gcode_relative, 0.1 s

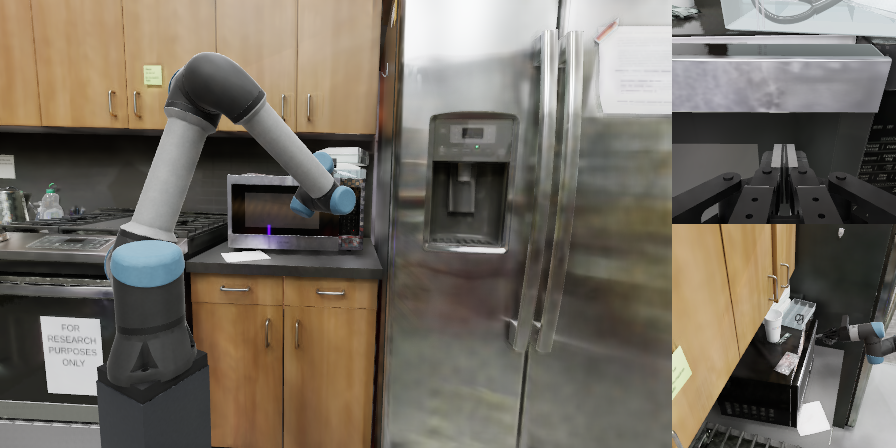R 715 26 248, 84 42 -35, 45 -89 0, 1. Camera -367 -577 300, 88 45 -13, 46 -89 3

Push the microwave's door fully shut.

G91 G1 X-0.2 Y0.3 Z0.3 A0.0 B0.2 C0.0 S0.0
